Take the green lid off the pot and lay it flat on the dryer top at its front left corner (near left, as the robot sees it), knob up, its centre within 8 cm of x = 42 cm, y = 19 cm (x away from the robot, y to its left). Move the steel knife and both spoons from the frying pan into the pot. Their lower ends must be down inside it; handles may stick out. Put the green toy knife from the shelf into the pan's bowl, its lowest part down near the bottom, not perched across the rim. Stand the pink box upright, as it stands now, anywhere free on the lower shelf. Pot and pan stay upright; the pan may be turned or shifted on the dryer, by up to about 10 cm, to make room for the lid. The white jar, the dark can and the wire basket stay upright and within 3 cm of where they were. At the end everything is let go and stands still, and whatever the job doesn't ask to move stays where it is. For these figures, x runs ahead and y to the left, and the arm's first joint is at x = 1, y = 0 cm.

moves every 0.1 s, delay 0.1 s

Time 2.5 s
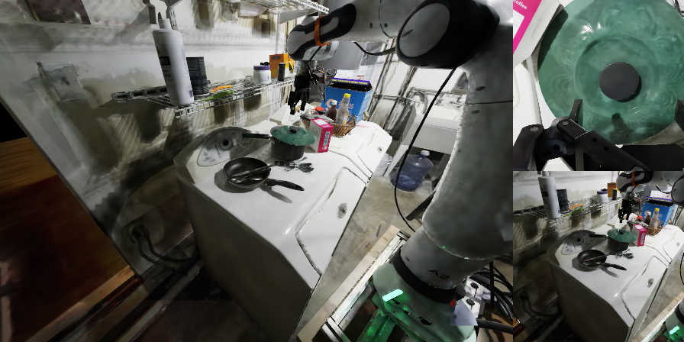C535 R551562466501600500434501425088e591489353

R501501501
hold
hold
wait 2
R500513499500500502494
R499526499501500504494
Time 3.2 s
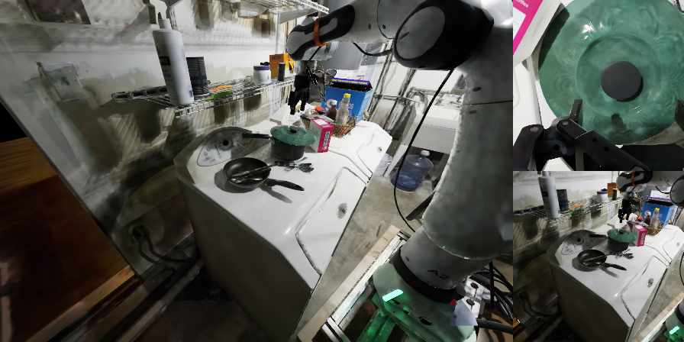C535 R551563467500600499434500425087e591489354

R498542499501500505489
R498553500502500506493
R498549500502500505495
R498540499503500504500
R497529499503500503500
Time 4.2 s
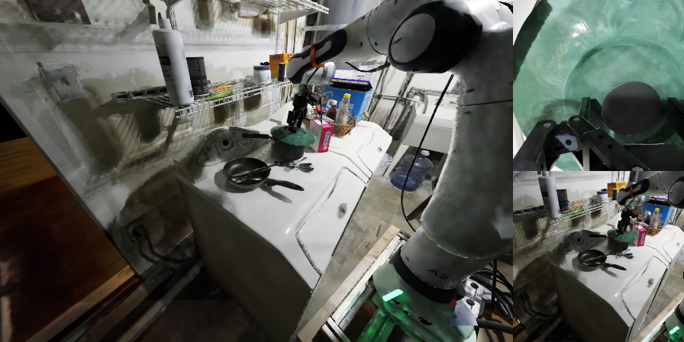C535 R551583467494600498434495425073e591491356

R498502499503500501460
R498502499503500501460
R499501499502500501460
R500501499502500501460
R500494499501500500460
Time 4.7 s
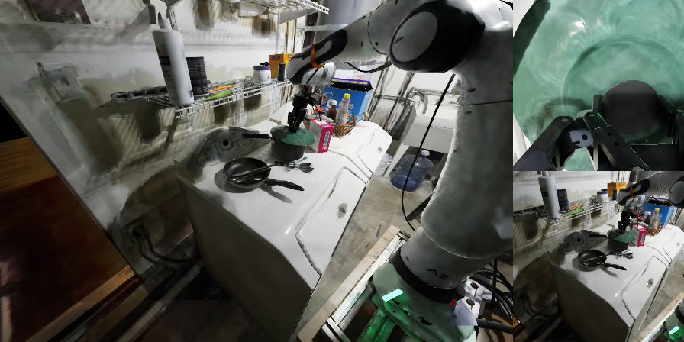C535 R550583467494600500434495425054e591490356

R500486499
R500474499
R500463499
R500458498
R500454498
R501458497
R502464497
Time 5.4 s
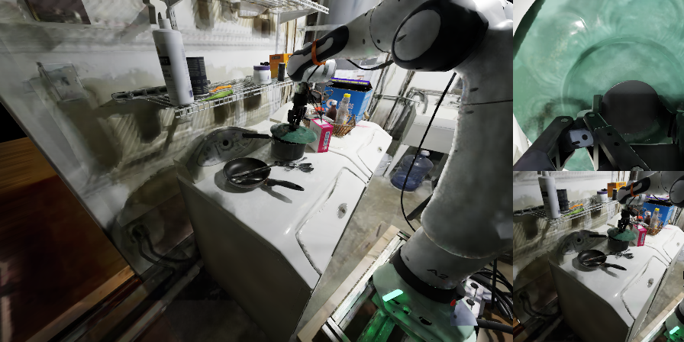C535 R550580467493600500434496425054e591490355

R502470497
R502474497
R502475498
R502477498
R502482498
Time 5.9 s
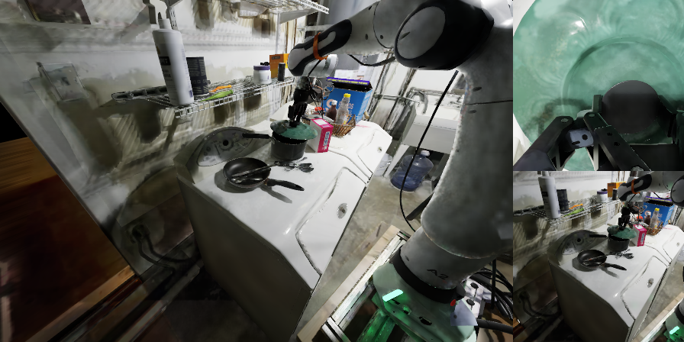C535 R549575467493600500435495424054e592489354

R502491498
hold
R500505500
R499506501
R499506501
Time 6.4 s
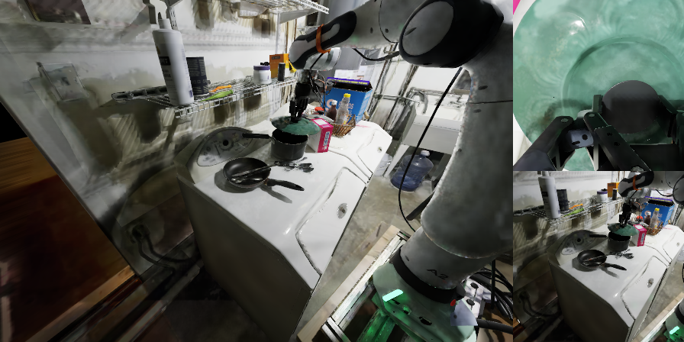C535 R550570466494600500434496425054e593488353

R499505502
R500504502
R500503502
R499501502
R499500502
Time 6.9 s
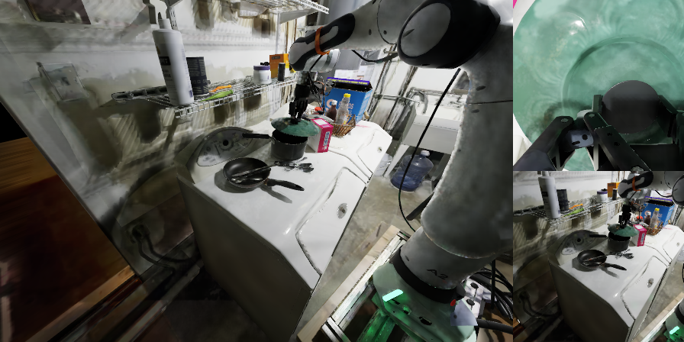C535 R550572466494600499434496425054e592488353

R499499502
R499499502
R495495491501498499490
R491490480501496498490
R484487458501494496490
R478484436500493495490
R475488418500494496490
R474493407500495497490
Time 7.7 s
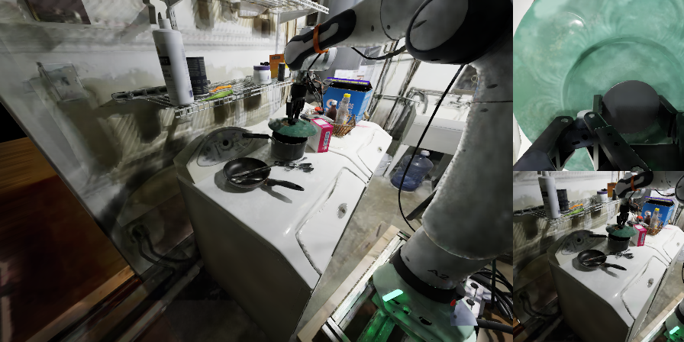C535 R545570458498600500438498421054e592486348

R477502403500497498490
R481509404
R483514406
R484516408
R484516409
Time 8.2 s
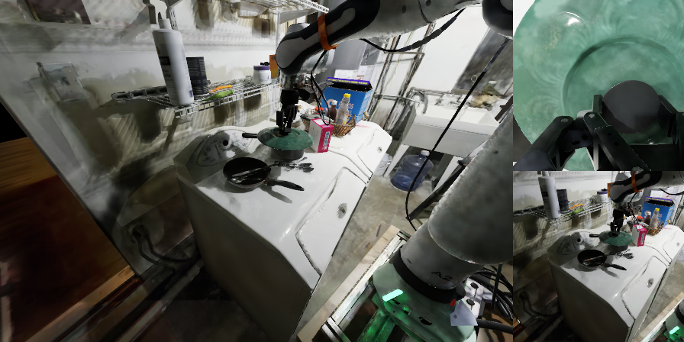C535 R532571427500600498441498419054e596478330

R483515410
R482514411
R482513412
R481513413
R481513414
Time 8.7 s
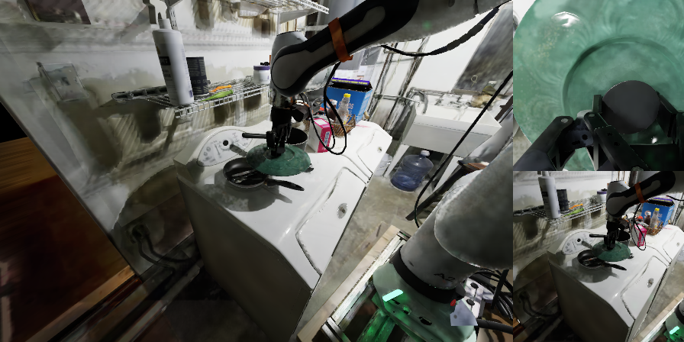C535 R522578395502600499442500419054e602475316

R480514416501492502490
R481515418500484502490
R484515431499474502490
R488514443498468501490
R492517458497463501490
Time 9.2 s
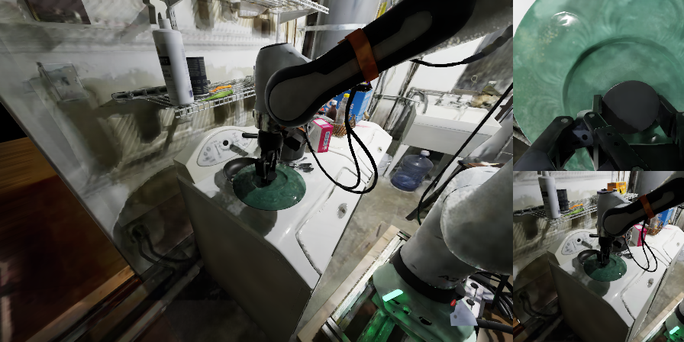C535 R512585363504600500461502408054e605474308

R494521467497461501490
R496535477497469501490
R497548483497477501490
R498552494497486501490
R500550503498491501490
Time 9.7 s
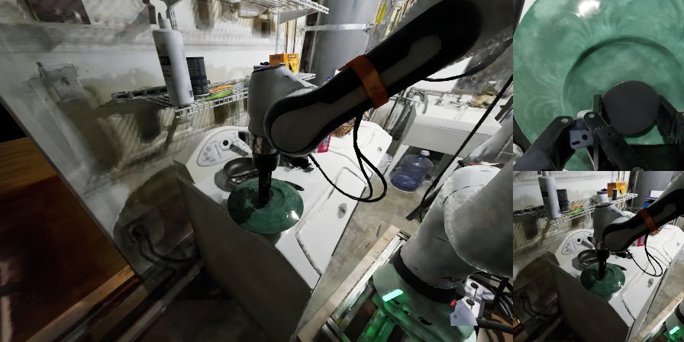C535 R510597354504600500494500400054e603475309

R501539512498495500490
R502529518499496500490
R502520517
R502515513
R501508508
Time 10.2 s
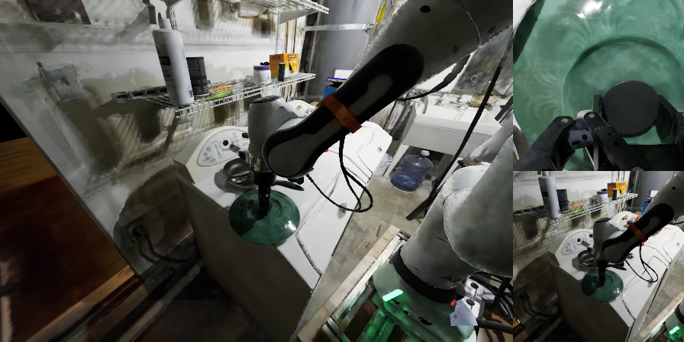C535 R510608357504600499497499400054e596475315

R501504505
R502502504499498500518
R502501504499498500518
R502501504499498500518
R505503503499498500512
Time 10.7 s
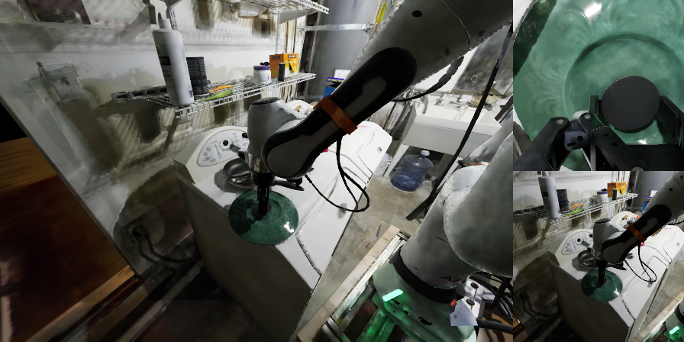C535 R508608359502600500497500400069e595476316

R509507500
R509508497
R507507495
R504506495
R502503496
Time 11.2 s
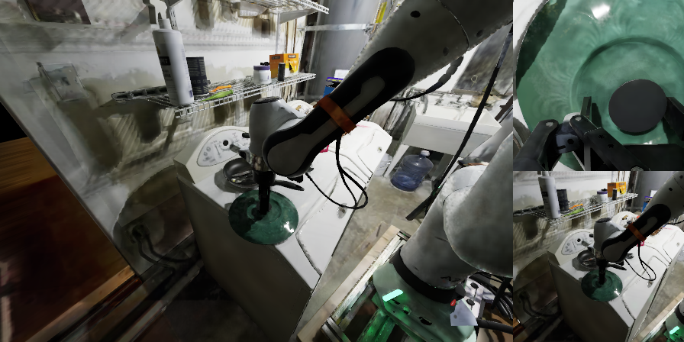C535 R510609359503600499499499400072e595476317

R499501497
R498500498
R498500499
hold
hold
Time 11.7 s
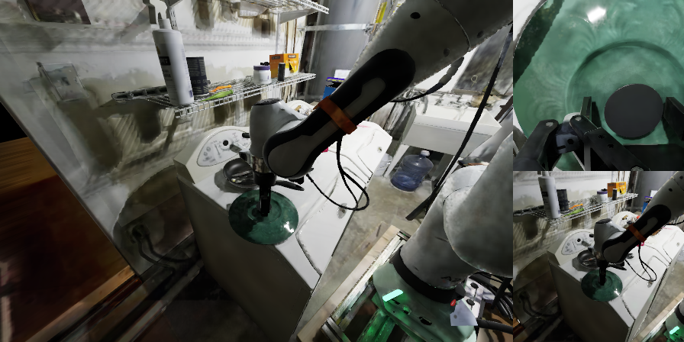C535 R510609359503600499499499400072e595476317

hold
R499488500
R499476500
R500456512500498501500
R504440523500497501500
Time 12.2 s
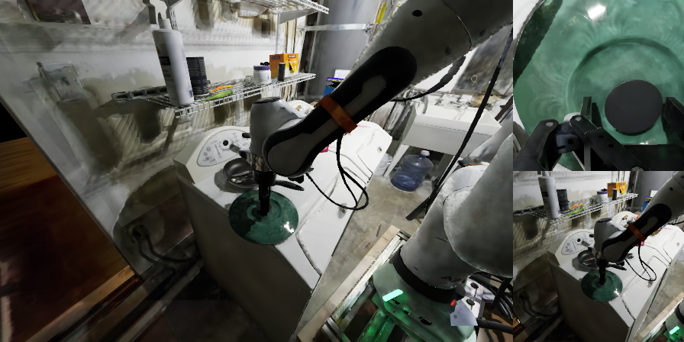C535 R509607359502600499499499400072e596475316

R509443545500494503489
R513453563500492505489
R516468575499491505485
R517478581498490505494
R515482582498489505488
